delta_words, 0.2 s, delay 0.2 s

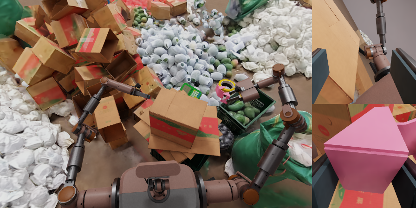R 431 896 658, -86 50 -11, -7 9 99, 39. L -60 840 630, 91 1 -41, -23 -82 -52, 49. Camera 1940, -1 83 57, 100 1 0

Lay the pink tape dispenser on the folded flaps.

R left 39 up 82 near 21 tipaway 1 cw 1 close 29 L tipaway 0 open 1
